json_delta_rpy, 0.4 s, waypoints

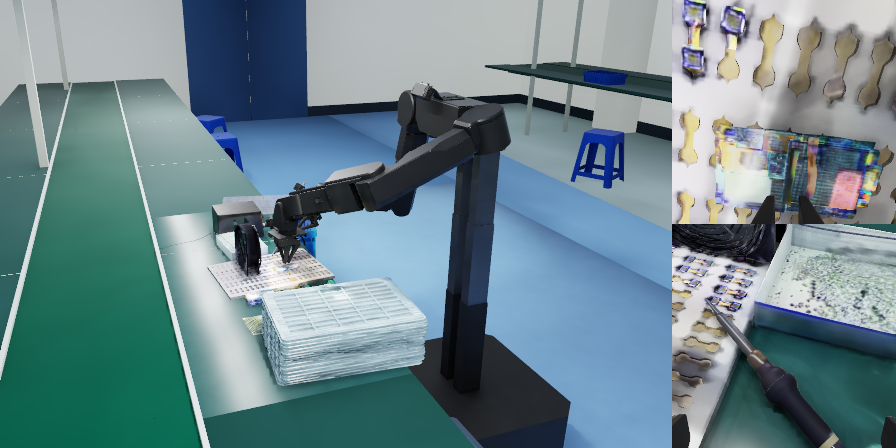R 459 -208 75, 82 30 -49, 37 -93 3, 80. L 532 -10 40, 6 -4 -100, -95 -30 -4, 10. Camera 980 1693 795, -32 -88 -34, -94 34 0

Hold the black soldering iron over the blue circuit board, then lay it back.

{"right": {"position": {"x": 17.8, "y": -8.4, "z": -15.5}, "rotation": {"roll": -5.2, "pitch": 9.0, "yaw": 17.6}, "grip": 0.63}, "left": {"position": {"x": -36.2, "y": 19.0, "z": 15.6}, "rotation": {"roll": -15.0, "pitch": -7.1, "yaw": 11.2}, "grip": 0.09}}
